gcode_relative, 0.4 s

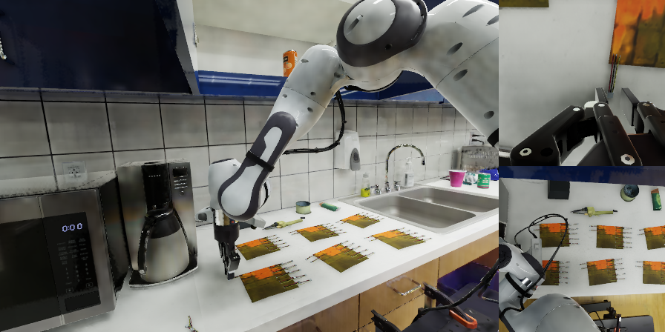R 503 335 25, 1 1 -100, -100 -2 -1, 20. Camera -46 487 424, 91 -39 -13, -40 -91 -5

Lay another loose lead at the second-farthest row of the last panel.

G91 G1 X-22.1 Y22.9 Z6.2 A0.2 B0.2 C15.7 S20.4
